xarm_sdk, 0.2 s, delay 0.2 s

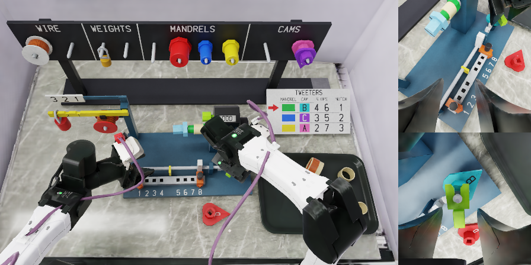R 301 -123 90, 29 -25 -93, -63 -77 1, 55. L 290 117 170, 48 -80 -35, -86 -51 0, 50. Camera -24 5 951, 46 -3 -89, -2 -100 3
right.set_servo_cartesian([300.8, -122.9, 89.6, 179.2, -22.3, -38.9])
right.set_gripper_position(544)
left.set_servo_cartesian([290.4, 117.2, 170.3, -179.5, -69.7, -59.5])
left.set_gripper_position(493)

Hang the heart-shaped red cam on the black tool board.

right.set_servo_cartesian([291.7, -122.7, 129.1, 179.6, -21.3, -40.2])
right.set_gripper_position(547)
left.set_servo_cartesian([290.4, 117.2, 170.2, -179.6, -69.6, -59.4])
left.set_gripper_position(492)
